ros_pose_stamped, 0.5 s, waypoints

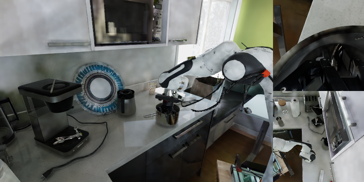R 505 -273 24, 4 41 -91, 99 -15 -3, 32. Camera 323 539 561, 40 -84 -36, -90 -43 0
pose: {position: {x: 0.5046, y: -0.2730, z: 0.0239}, orientation: {x: -0.745, y: -0.634, z: -0.149, w: 0.147}}
gripper: {position: 0.0319}

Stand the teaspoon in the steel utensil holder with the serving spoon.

pose: {position: {x: 0.5041, y: -0.2727, z: 0.0257}, orientation: {x: -0.745, y: -0.634, z: -0.149, w: 0.144}}
gripper: {position: 0.0320}
